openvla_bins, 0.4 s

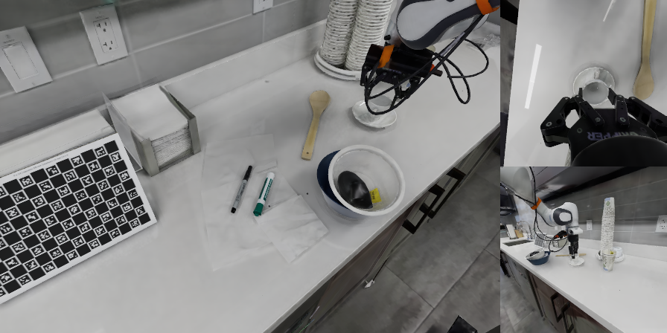R 350 -175 881, -2 68 73, -88 -36 30, 62. Camera 590, 2 -67 -74

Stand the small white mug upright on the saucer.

129 128 128 128 128 128 64
